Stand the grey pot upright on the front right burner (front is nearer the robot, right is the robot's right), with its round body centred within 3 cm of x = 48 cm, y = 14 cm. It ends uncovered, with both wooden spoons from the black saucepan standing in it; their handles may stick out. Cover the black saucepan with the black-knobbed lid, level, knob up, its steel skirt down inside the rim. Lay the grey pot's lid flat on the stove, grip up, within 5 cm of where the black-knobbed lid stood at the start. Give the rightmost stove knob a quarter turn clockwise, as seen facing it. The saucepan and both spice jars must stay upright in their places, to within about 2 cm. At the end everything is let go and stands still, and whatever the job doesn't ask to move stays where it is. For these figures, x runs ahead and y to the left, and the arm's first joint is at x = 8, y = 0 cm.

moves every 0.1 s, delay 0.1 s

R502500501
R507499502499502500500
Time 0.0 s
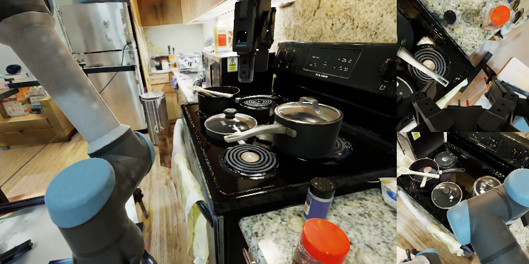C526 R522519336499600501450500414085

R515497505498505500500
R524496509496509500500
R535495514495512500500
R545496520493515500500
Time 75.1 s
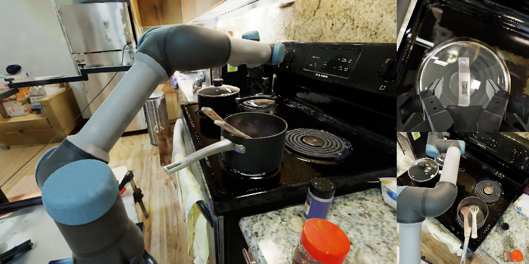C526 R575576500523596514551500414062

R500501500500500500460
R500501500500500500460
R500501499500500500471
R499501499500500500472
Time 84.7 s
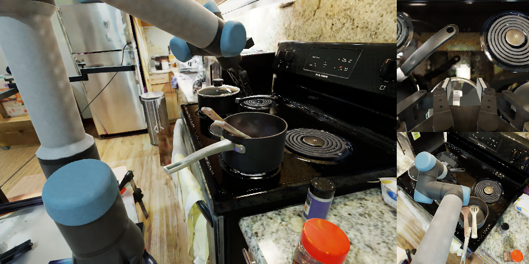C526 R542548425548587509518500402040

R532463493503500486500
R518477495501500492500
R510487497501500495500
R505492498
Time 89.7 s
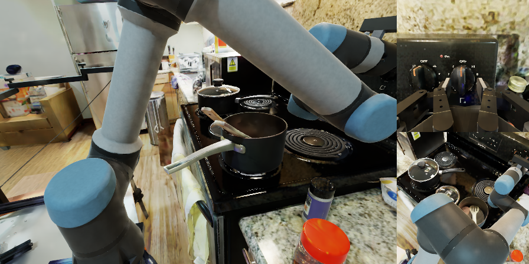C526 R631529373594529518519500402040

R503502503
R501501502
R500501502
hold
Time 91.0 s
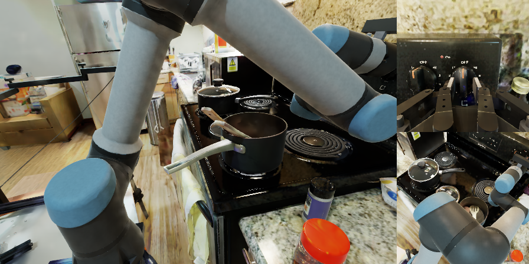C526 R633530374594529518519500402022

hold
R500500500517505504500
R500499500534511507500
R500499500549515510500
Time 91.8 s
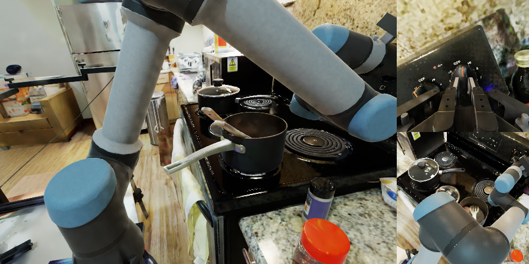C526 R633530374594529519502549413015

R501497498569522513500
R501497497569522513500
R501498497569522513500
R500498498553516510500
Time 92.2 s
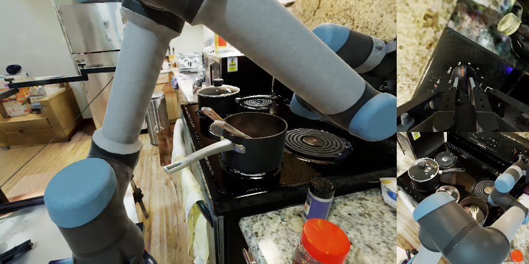C526 R633529374594529518482588455015

R500498498536511507500
R500499498521506504500
R500499498510503502500
R500499498505501501500
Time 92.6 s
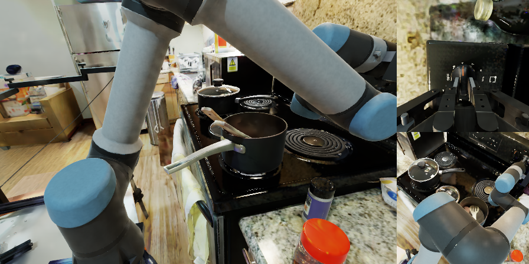C526 R633529374594529518473596491015

hold
hold
hold
hold
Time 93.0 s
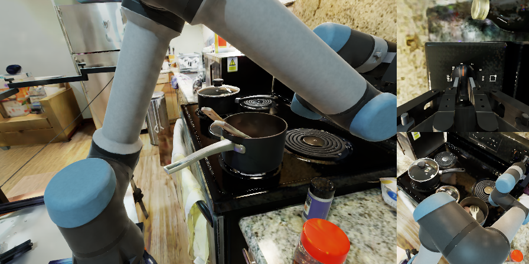C526 R633529373594529519472596495015

hold
hold
R500500500499500500540
R499500501499500500540
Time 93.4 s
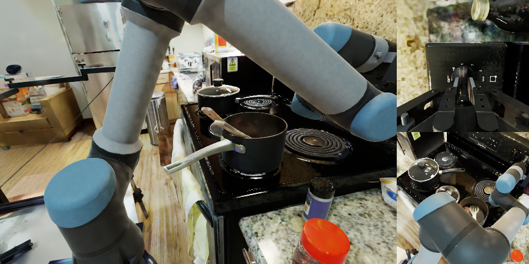C526 R633529373594529519472596495015

R490494499499500500540
R481488497499500500540
R466477494500500500534
R453467492500500500520
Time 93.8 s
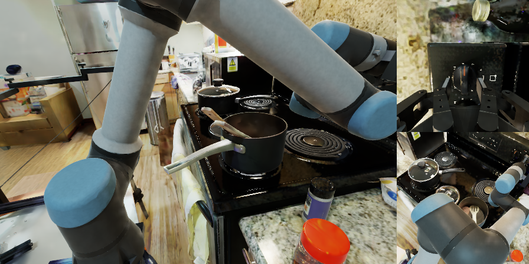C526 R631528373594529518472596494047

R460471492500500500507
R470479494500500500505
R482488497
R491494499
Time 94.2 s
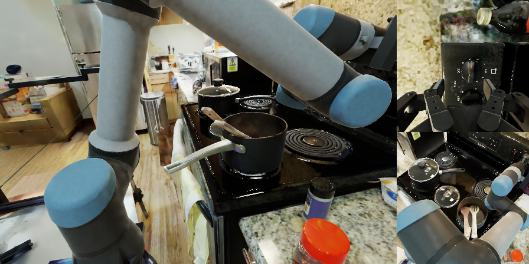C526 R622521371594529518472596494060

R496498500
hold
hold
hold
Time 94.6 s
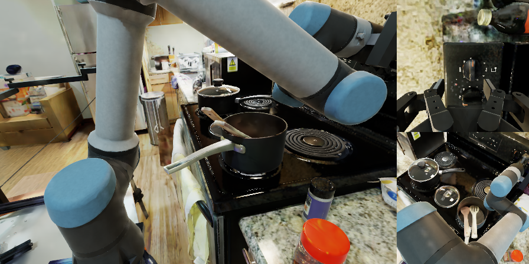C526 R620520371594529518472596494060

hold
hold
hold
hold
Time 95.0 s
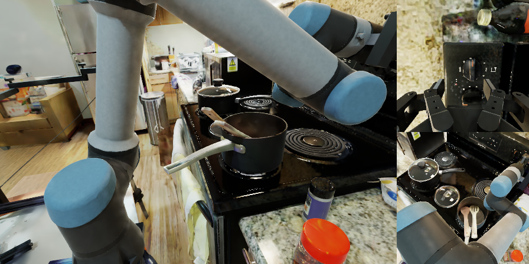C526 R620520371594529518472596494060

hold
hold
hold
hold
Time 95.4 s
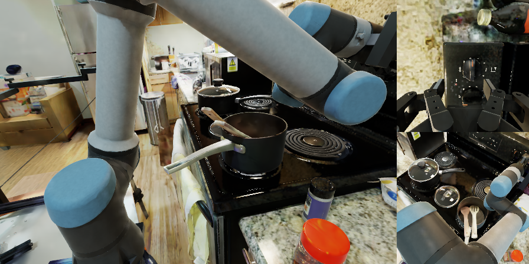C526 R620520371594529518472596494060

hold
hold
hold
hold
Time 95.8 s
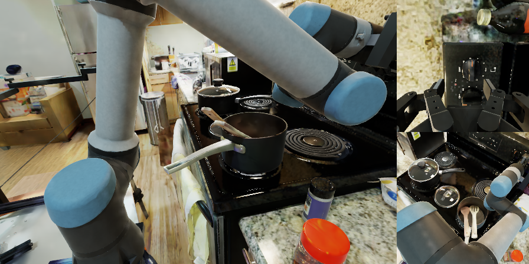C526 R620520371594529518472596494060

done
